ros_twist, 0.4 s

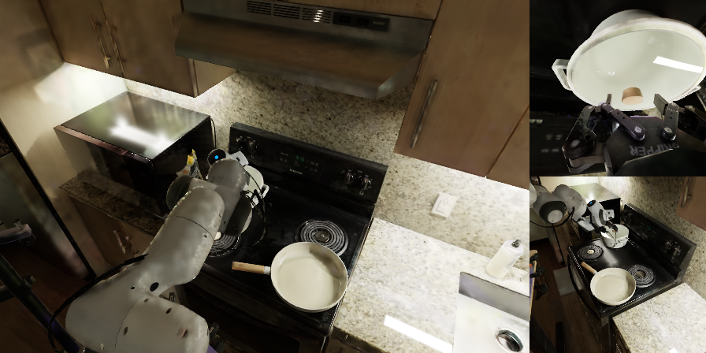R 732 468 131, 53 27 -80, -44 90 1, 83. Camera -57 -325 1097, 60 47 -65, 62 -78 0

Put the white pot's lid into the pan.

twist: {linear: {x: 0.000, y: 0.000, z: 0.000}, angular: {x: -0.01, y: 0.00, z: -0.01}}
gripper: {position: 0.043}
